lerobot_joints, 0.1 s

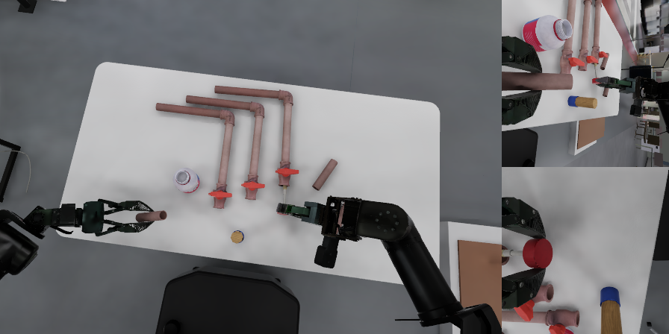R joints -54 -46 68 -73 54 -56 20, 433 -134 30, 6 59 -81, 6 81 59, 42. L joints -29 76 -66 -87 49 -29 -51, 359 239 113, 16 -89 -42, -98 -18 0, 25. Camera 358 -42 964, 20 3 -98, 14 -99 0
{"right_j1.pos": -53.9, "right_j2.pos": -46.5, "right_j3.pos": 68.3, "right_j4.pos": -73.2, "right_j5.pos": 53.6, "right_j6.pos": -56.2, "right_j7.pos": 19.9, "right_grip.pos": 44, "left_j1.pos": -28.7, "left_j2.pos": 75.7, "left_j3.pos": -66.4, "left_j4.pos": -87.0, "left_j5.pos": 48.6, "left_j6.pos": -28.8, "left_j7.pos": -50.8, "left_grip.pos": 26}

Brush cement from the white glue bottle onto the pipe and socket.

{"right_j1.pos": -50.7, "right_j2.pos": -50.0, "right_j3.pos": 67.0, "right_j4.pos": -80.8, "right_j5.pos": 56.9, "right_j6.pos": -50.7, "right_j7.pos": 18.3, "right_grip.pos": 0, "left_j1.pos": -28.7, "left_j2.pos": 75.7, "left_j3.pos": -66.4, "left_j4.pos": -87.0, "left_j5.pos": 48.6, "left_j6.pos": -28.8, "left_j7.pos": -50.8, "left_grip.pos": 0}
